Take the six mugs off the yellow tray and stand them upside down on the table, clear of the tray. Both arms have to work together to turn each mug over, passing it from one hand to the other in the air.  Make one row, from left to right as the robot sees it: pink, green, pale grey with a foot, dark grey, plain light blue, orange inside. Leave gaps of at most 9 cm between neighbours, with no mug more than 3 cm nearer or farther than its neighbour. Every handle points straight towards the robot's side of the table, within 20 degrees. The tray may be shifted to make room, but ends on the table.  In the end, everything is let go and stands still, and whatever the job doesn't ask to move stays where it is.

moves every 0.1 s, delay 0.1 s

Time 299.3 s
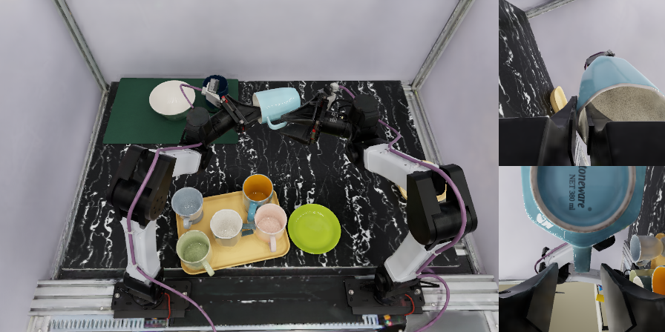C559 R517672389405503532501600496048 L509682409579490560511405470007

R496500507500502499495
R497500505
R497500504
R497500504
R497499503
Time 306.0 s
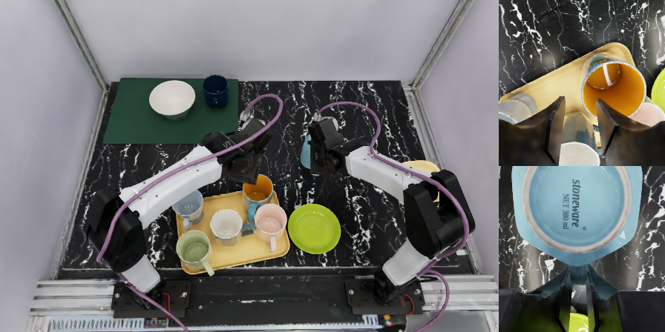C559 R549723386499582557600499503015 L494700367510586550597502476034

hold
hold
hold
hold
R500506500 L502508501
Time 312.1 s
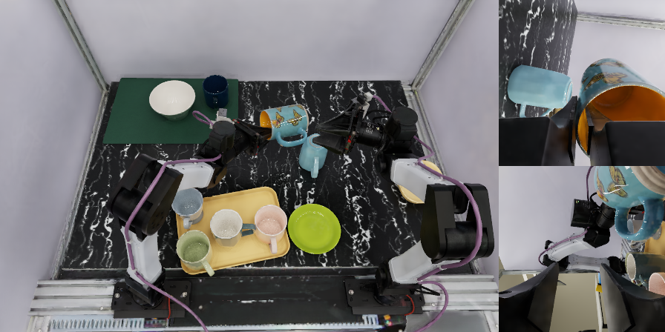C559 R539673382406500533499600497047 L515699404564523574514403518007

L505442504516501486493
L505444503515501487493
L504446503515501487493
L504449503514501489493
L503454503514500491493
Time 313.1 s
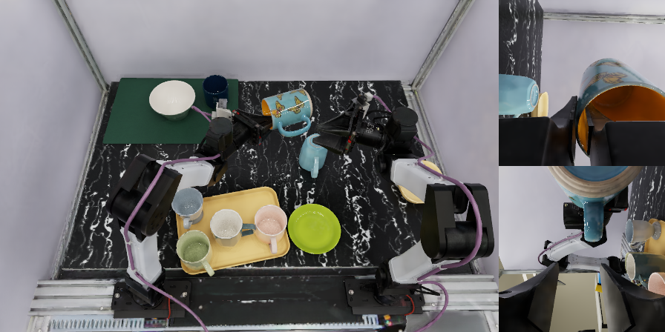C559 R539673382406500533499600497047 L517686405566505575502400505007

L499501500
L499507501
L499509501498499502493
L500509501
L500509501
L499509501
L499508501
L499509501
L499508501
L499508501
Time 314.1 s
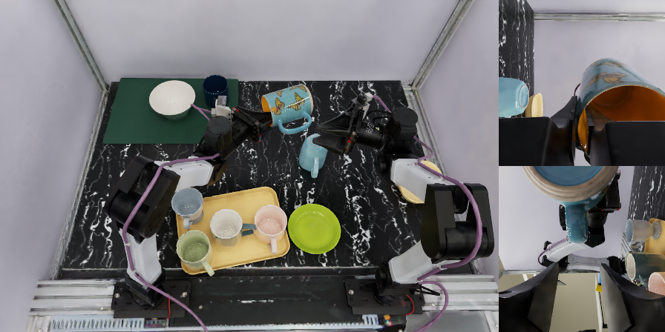C559 R539673382406500533499600497047 L517683405566502575501400502007

L500507501
L500506500
L500505500
L499504501
L499504501
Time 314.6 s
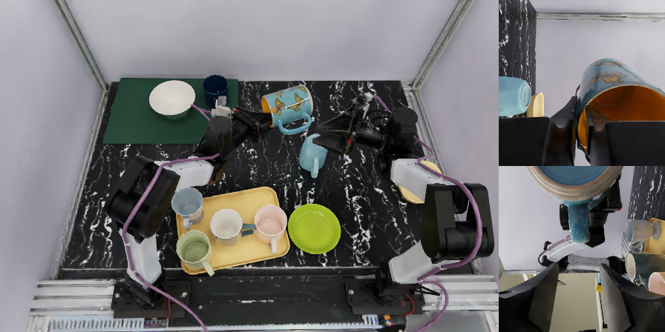C559 R539673382406500533499600497047 L517683405566503575501400503007

R490500501501503500500 L500504500
R479501503502505500500 L500504500
R466500506503508501500 L500504500
R455496507505510501500 L499504501
R455492511507511502500 L500503500
R459490515507511503500 L500503500
R469490517506510503500 L500503500
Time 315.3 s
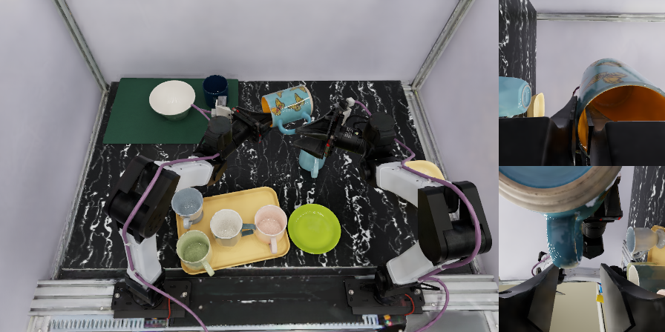C559 R525675381407501538500600496047 L517683405566503575501400503007

R475490518505509502500 L500503500
R485485515506507502495 L500503500
R491480512507505503494 L501502499
R495480509507503503495
R496482506506502502500
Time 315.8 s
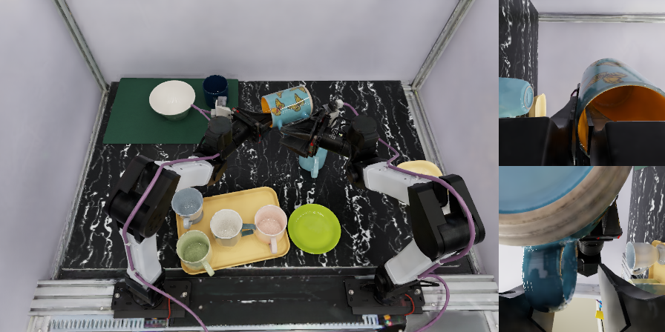C559 R518678385410502544500600496043 L516684405566504575502400503007

R496482505506501502500
R496481504506500502500
R496483503506500502500
R497488501504500502500
R499494500502500501460
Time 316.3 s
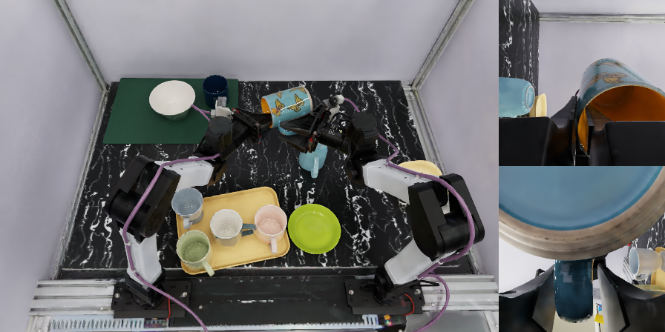C559 R517674386411499545499600500042 L516685405566504575503400503007

R500498500501500501460
R500498500500500501471
R501495499501500502483 L500502500
R501495499501500501483 L500502500
R501495499501500501483 L500502500
R501495499 L500502500
R501495499 L500502500
R501495499 L501502499
R501495499 L501502499
R501495499 L500502500
R501496499 L500502500
R500496499
R500496499 L501502500
R500496499
R500496499
R500496499
R500496499
R500496499
R500496499 L500502500499500500528
R500496499 L500502500499500500528
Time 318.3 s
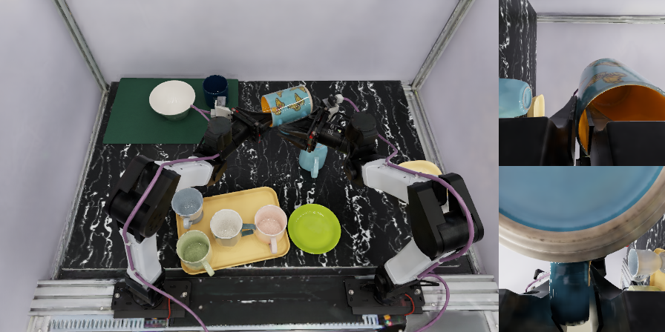C559 R517675386411499546499600500018 L516684405565503576501400503008

R500497499 L500502500499500501525
R500498499505500499490 L500505500
R500499499506500498490 L500506500
R500499499506500498490 L500506500
R500500499505500498490 L500506500
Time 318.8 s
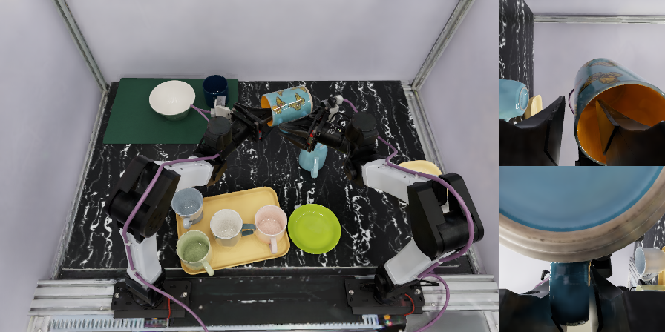C559 R517674386411498546496600496018 L516683405565501576500400502034

R500501499504500498490 L491505497
R500501499503500498490 L481503495
R508503503503501497490 L469503491497500503500
R516506507502503496490 L459504487495499505500
R527512514503507492490 L460508486489497509500
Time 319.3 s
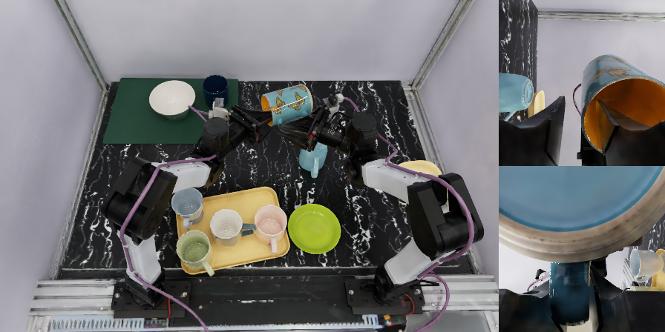C559 R517674386411498545498600502018 L513684404566504575501400505034

R535518519504510488490 L469514484484497513500
R544527523505514482490 L480523479478496517500
R548534524505516477490 L484532476474496520500
R552539523504518473490 L484535473471494522500
R556541522504519470490 L484531471472492523500
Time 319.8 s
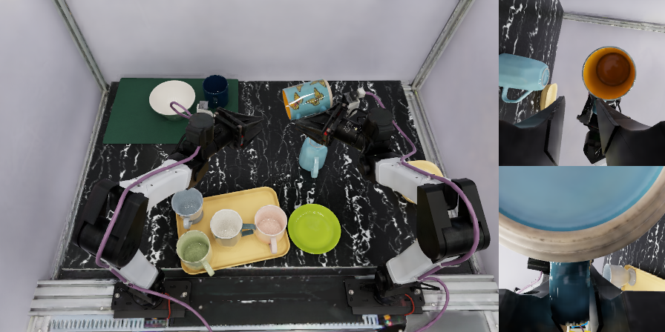C559 R531678394419505558515598513018 L504684397562526574513403523034

R558542518502520467490 L484528465472491525500
R559542515502520466490 L482528461472491526500
R559541509500519464490 L477530459472490527500
R558541505498517463490 L473531457471489528500
R556542497495516462490 L470532453470488529500
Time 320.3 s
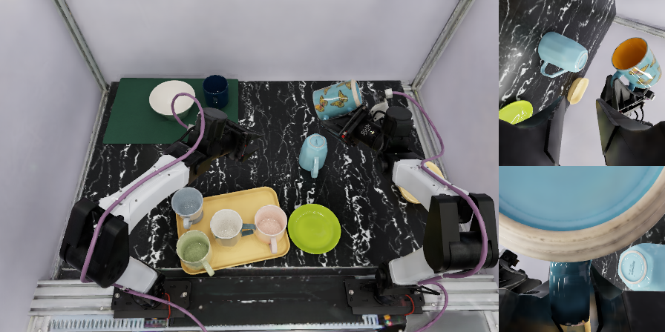C559 R552689402442525578554583513018 L502688385549559564532420550034

R554544492493515462490 L468530450470487530500
R549546484489512461490 L466529447470487531500
R546548477487509461490 L463531445469487533500
R540553469483506462490 L461535443468487535500
R535556463480503463490 L459537441468487537500
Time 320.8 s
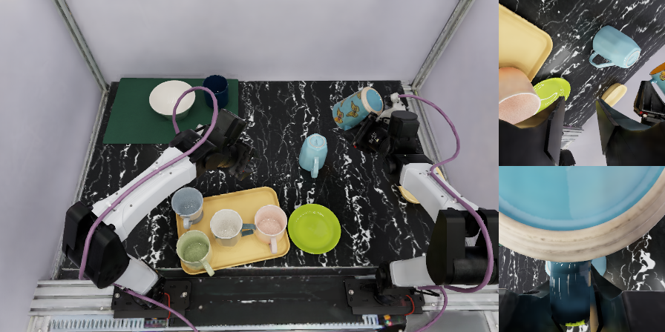C559 R569700400472546584587550501018 L499691368525586544545449573034

R526559459478500465490 L458535442470488536500
R519559457477496468490 L459530446473489534500
R513559460479495473490 L461524455478490530500
R511558464481495477490 L465519463482491527500
R510552473485498484490 L471513475488493521500
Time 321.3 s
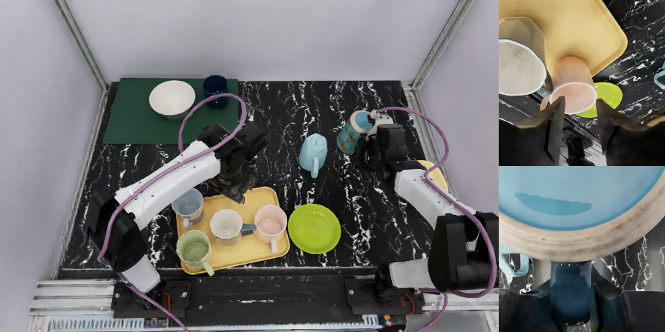C559 R576716389491567574599512501018 L493699350496599516548488587034

R507547480488500490490 L475509484493495516500
R506536488491502495490 L479506492496496513500
R504525493494503498490 L481506495498497511500
R502516496495503500490 L483505496498498510500
R501512498496503500490 L484506496498498510500
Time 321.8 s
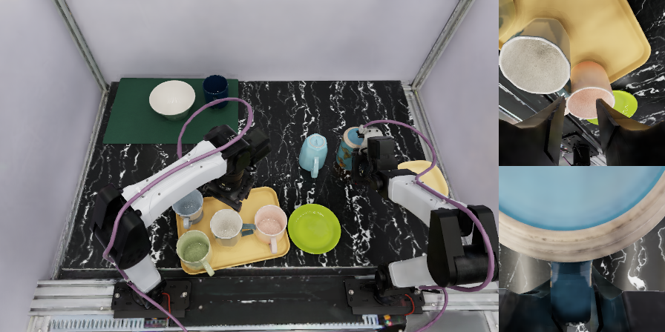C559 R579726383497573568600500504018 L490700346488599509545498589034

R501514496495503501490 L485505496498499509500
R501515495494503501490 L489505497498499507500
R500514494495503501490 L493503498499500504500
R500510495496503501490 L497501499
R500505496498503501490
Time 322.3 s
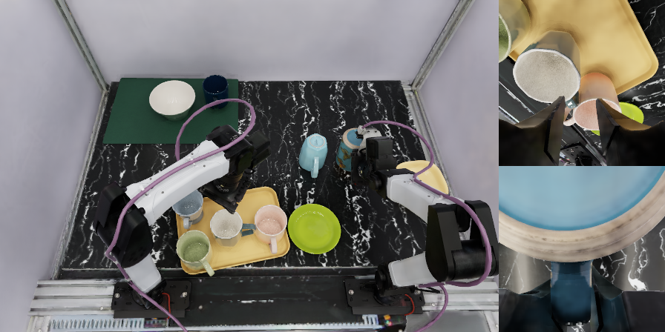C559 R579729383498574567600499504018 L486701345480598507544503590034

R500502497
R500502497
R500502497
R500502497
R500502497
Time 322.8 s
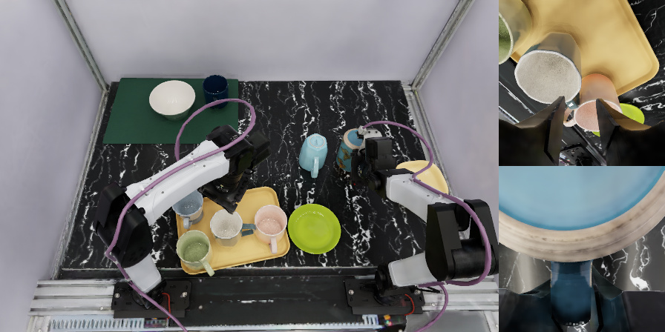C559 R579729383499574567600501501018 L486701345479598507544503590034

R500502497
R500502498
hold
hold
hold
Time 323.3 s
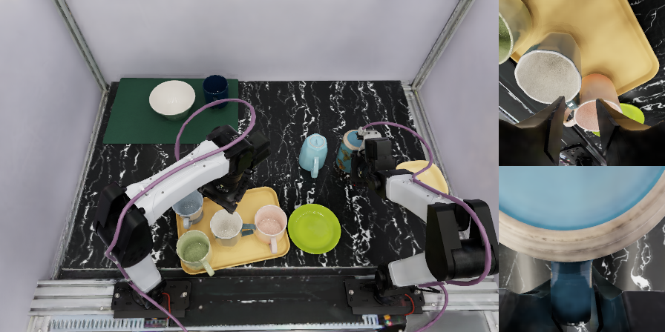C559 R579729383499575566600500501018 L486701345479598507544503590034

hold
R500504500 L500509499
R500508500 L499518498
R500513500 L498529497
R500516502 L499535498
R500514506 L502533501502500497500
R500515504 L504529503503500496500
R500516500 L505522504503500496500
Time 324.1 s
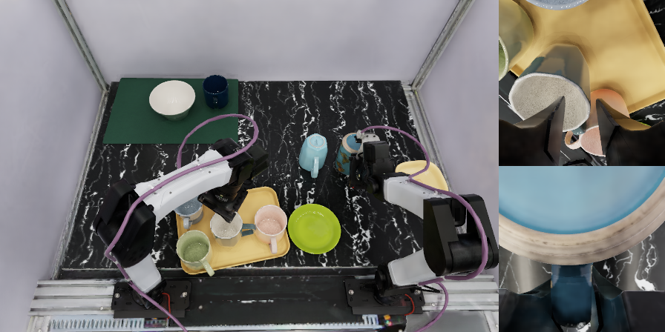C559 R579733383499575567600500501018 L484713343476597504544507590034

R500517496 L505518504503500496500
R500515494496499500490 L505511503502500496494
R501514492495499500490 L503506502502500497494
R501514490494499500490 L502502501501500498495
R500514489494499500490
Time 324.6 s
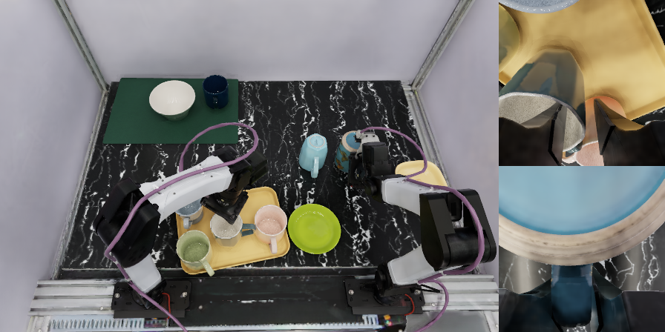C559 R579734385499572570600501501018 L485719344479597507544503590029

R500514489494499500490
R500514489494499500490
R501513488494499500490
R501513488493499500490
R501512487493499500531 L500499499500500499471
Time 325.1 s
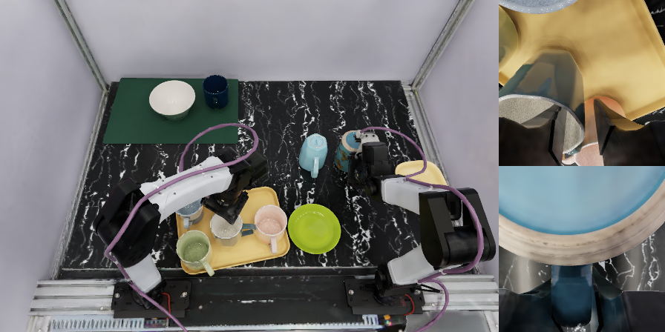C559 R579734386499571570600501501018 L485719344479598507544503590029

R501512487493499500531 L501498500500500499471
R501511488494499499528 L501498500500500499481
R501505493497500499500 L500497499500499499492
R501505493497500499500 L500497499500499499492
R502505493497500499500 L500497499500499499492
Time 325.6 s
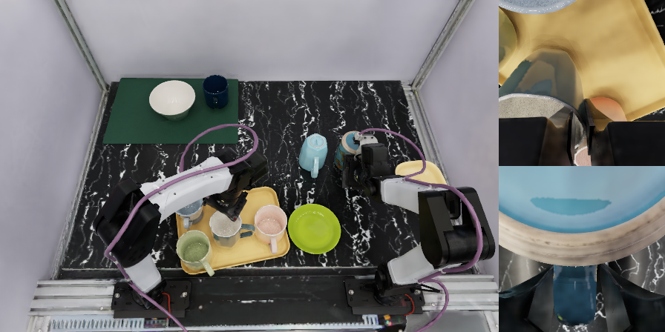C559 R578736384498573568600501502047 L485720344479598507544503590008

R503505493497500499500 L500497499
R502500489497500499500 L500497499
R501494485497500499500 L500498499
R501485477497500499500
R501475473
R500465474500501501500 L499495500
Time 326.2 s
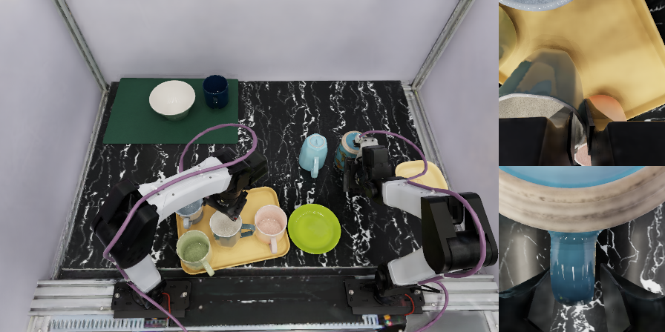C559 R579736379498576564600500503047 L486719344480598507544502590008

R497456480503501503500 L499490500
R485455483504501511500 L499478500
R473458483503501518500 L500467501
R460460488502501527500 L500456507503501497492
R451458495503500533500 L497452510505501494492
